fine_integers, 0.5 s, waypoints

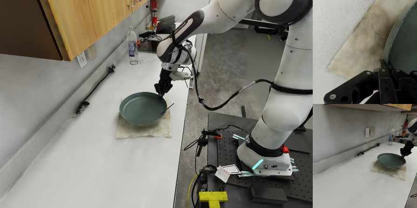R 486 -200 269, 19 32 -93, 55 75 37, 4. Camera 341 520 870, 17 -73 -66, -97 -23 0
48553,-20048,26938,9236,28624,5581,355

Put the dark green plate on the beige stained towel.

48855,-20452,24000,8759,28396,5753,0
